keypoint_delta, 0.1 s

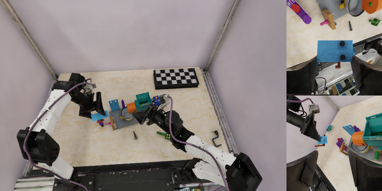R -21 730 398, -73 5 68, 53 68 51, 74. L -243 778 413, 43 90 12, 90 -43 3, 76. Camera 983, 0 83 56, 100 0 0

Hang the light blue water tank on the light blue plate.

R500500500498497498502503502 L538484508495486510581468505
